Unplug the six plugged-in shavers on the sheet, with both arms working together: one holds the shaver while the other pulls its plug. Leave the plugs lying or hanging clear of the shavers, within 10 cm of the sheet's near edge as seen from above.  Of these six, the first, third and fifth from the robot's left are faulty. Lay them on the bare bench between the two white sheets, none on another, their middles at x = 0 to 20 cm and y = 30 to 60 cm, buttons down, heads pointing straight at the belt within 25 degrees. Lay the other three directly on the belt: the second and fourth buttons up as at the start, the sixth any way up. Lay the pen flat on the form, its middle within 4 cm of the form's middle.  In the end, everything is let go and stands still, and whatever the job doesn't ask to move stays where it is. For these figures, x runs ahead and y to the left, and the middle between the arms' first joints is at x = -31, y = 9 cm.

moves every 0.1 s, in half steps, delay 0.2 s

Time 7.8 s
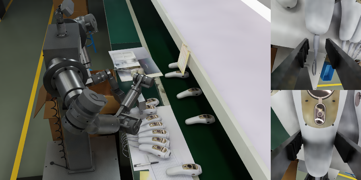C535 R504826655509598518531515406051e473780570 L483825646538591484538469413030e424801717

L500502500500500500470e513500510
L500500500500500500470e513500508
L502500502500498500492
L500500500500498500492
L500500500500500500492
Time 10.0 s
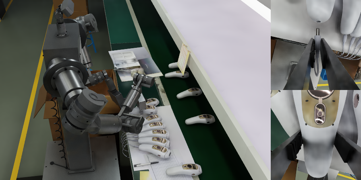C535 R504826655509598518531515406051e477779569 L478824644538591484539469413009e426801719

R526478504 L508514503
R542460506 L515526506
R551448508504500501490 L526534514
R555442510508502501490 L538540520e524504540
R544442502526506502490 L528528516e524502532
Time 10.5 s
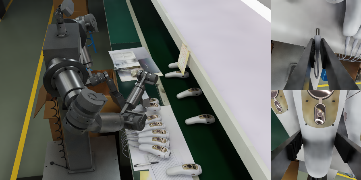C535 R512818656508598519531516406051e481777568 L481829646537591484538469413009e427801721

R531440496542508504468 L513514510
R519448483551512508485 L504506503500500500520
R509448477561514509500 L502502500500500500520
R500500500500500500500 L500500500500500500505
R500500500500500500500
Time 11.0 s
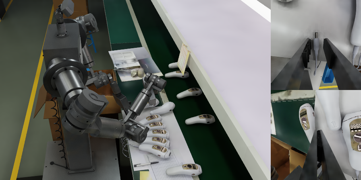C535 R520801655507581558521556420000e483783559 L485833648537591484538469413029e429802726

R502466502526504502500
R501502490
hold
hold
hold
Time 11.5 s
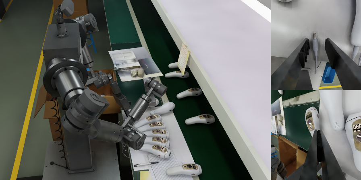C535 R520801655507581558521556420000e481787554 L485833648537591484538469413029e430801726

R499504492496498497500 L500492502
R498508486495498495500 L499484506
R495520453482494487540 L500464512
R489534422470490481540 L502444516
R488540401463488476537 L524452518500500500540
R486546387457486474518 L544466519500498502540
R489544395461486474500 L577472527499496504521
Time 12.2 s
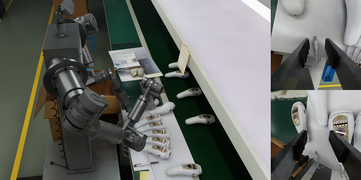C535 R517808638515590540534533412054e483789549 L487824652537592484539469413054e434800725

R488540401463488474500 L606474534499496504507
R492528432476492484500e494516475 L620478538499496504500
R495516465487494492500e492512487 L622484538499496504500
R496508485494498497500 L621490540499494504500
L619496540499494504500
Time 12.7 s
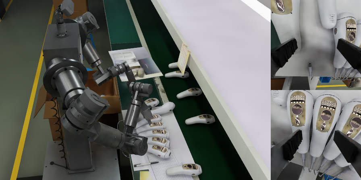C535 R515817616530594516546501411058e484793541 L514818661533593485543471415075e451792726

L612496537499496504500
L604496536501496504500
L571496525
L542496514500498502500
L519500507
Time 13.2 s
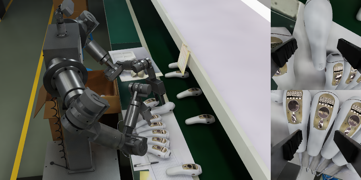C535 R515817616530594516546500411058e484793540 L541817669530594486547473416075e466783729

L504500503
hold
hold
L496500497
L493502493
L488518486500500502500
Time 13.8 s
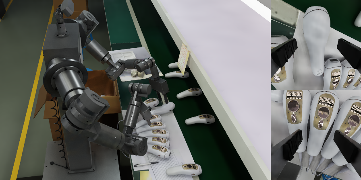C535 R515817616530594516546500411058e484793540 L544818670529595486548473417075e468781729

L483530479497500504500
L492544483
L506554487
L509546491
L509536495
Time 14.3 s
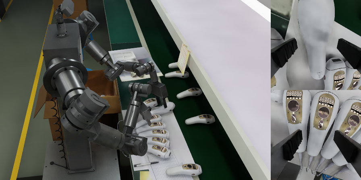C535 R515817616530594516546500411058e484793540 L542827666528595485549472417075e465783728

L507522497
L502512498
L500506498
hold
L500500500500500500460
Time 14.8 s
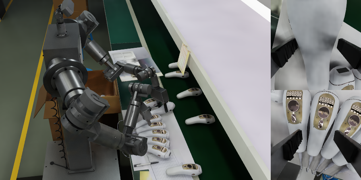C535 R515817616530594516546500411058e484793540 L544833665528595485549473417075e465784728

L500500500500500500460
L500500500500500500460
L500500500500500500460
L500500500500500500460
hold
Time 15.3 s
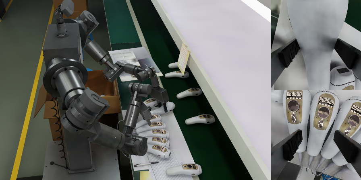C535 R515817616530594516546500411058e484793540 L544833665528595485549473417064e465783728

hold
L500496500
L500492500
L500468500
L500446500
L502452498
L502462498
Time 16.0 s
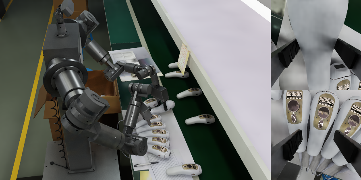C535 R515817616530594516546500411058e484793540 L543826665528595485549473417064e466782727

L502480500
L502496498
hold
hold
hold
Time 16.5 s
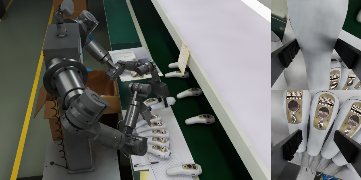C535 R515817616530594516546500411058e484793540 L544822665528595485549473417064e468780727

L500496500
L500494500
L500486500
L500478500
L500476502
L499474506
L487484534500504500490
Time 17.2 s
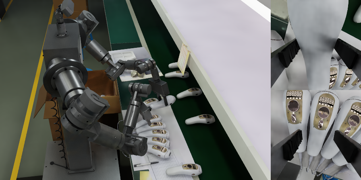C535 R515817616530594516546500411058e484793541 L543817665528595485549473417064e468780728

R500500502 L475492561500508500490
R497498524 L463500588502512500490
R493498546 L456502609502514500490
R491498559 L453502616502514500490
R490498567 L453502616502514500490
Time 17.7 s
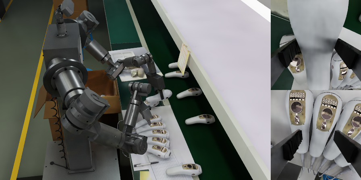C535 R514817621530594515545500411058e484792544 L535814684526595483541473413064e465786741

R491498545 L453502616502512500490
R495498519 L453502616502514498490
R499498506 L453502616502514498490e448524579
L452502618502514500490e445520575
L451504616502514500490
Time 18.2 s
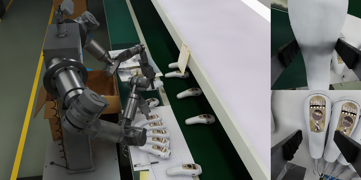C535 R513817630530594516546500411058e482789552 L522814716524595482528475407065e453792767

L451502616502512500490
L453508612502514500490
L455516611502514500490
L465540586502508500490e426508548
L475560557502504500490e426514521
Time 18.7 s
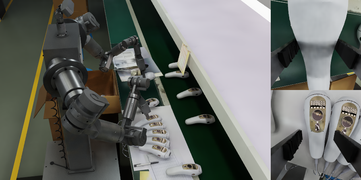C535 R513816630530594516546500411058e482789552 L509816747521595479514476404065e437795787

L482562526
L493558509
L498538502
L498520502
L498508502
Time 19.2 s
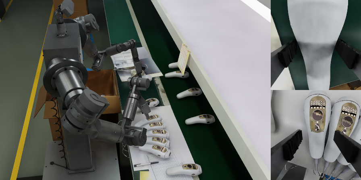C535 R513816630530594516546500411058e482788552 L506830755521596480512477404065e424797793

L498502500
L500502500500502500514e499506490
L500502500500502500512e499506490
L500500498500500500505
hold
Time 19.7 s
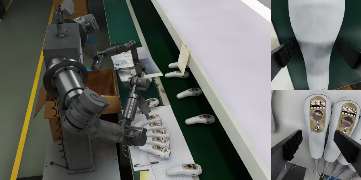C535 R513816630530594516546500411058e482788552 L506831755521596479511477403079e423797792

hold
hold
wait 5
R496506501 L500492502
R493514503 L499482504
R490532502500500498500 L499462510
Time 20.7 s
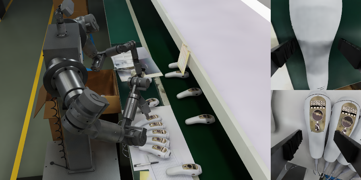C535 R512817630530594516546500411058e481789551 L505831755521596480511477403077e424797792

R488546502 L500444514
R492546499 L502444510
R496540497 L501452506
R498532498 L502466502500500500460e522500485
R500528498 L502478498500500500460e517504482
